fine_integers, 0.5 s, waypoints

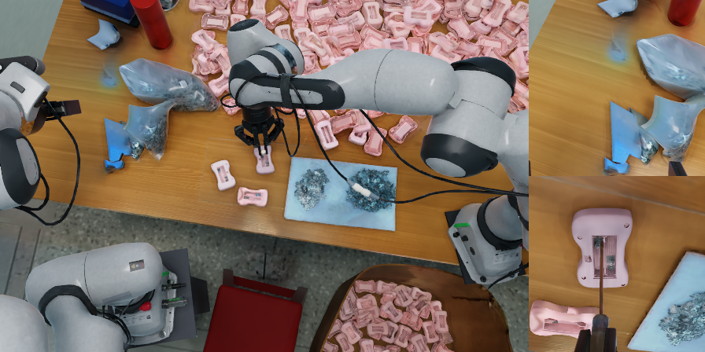R 293 98 107, -51 -4 -86, 1 -100 4, 13. L 345 531 388, 48 1 -88, 0 -100 -2, 90. Camera -94 159 1179, 28 -5 -96, -16 -99 0
29272,9808,10678,29927,79,-8233,1324,34471,53112,38835,-30314,96,-7694,8960

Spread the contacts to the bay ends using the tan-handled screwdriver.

29114,9768,10563,29864,205,-8278,4,34470,53109,38836,-30314,97,-7693,8960
